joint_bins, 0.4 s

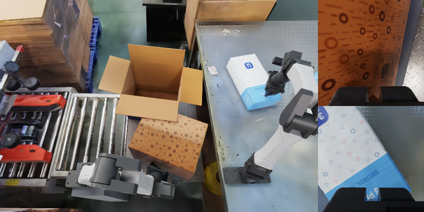R joints -23 111 92 -53 0 0, 367 -502 414, 28 -11 -95, -38 -92 0, 0. L joints -100 122 44 -2 -43 13, 78 74 235, 66 -24 -72, -68 23 -70, 0. Camera -122 46 1212, 48 -1 -88, -2 -100 0

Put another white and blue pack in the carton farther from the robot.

130 110 108 141 128 128 0 128 128 128 128 128 128 0
